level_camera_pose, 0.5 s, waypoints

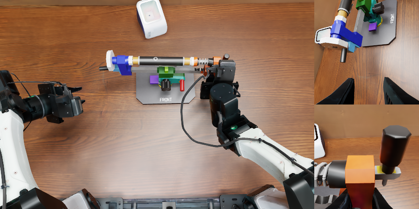R 178 743 356, 3 35 94, 100 -2 -3, 21. L -214 682 250, 66 58 48, 15 53 -84, 32. Camera 896, 0 95 31, 100 0 0
R544686339503535594600498497021 L446670312566558548515553416032

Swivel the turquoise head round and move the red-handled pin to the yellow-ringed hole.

R543686330527534590596500471000 L457686312554570546534532412032
